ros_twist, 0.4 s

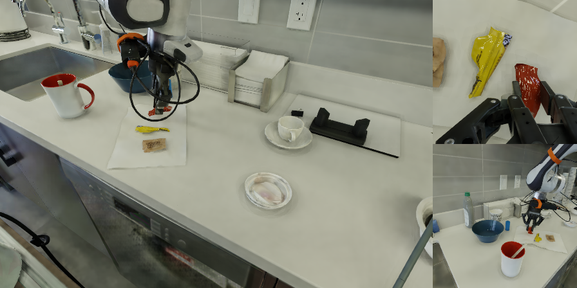R 498 23 44, -10 23 -97, 63 77 12, 28. Camera 66 -427 399, 67 40 -63, 51 -86 0

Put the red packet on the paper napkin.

twist: {linear: {x: 0.003, y: 0.013, z: -0.027}, angular: {x: 0.00, y: -0.01, z: 0.01}}
gripper: {position: 0.000}
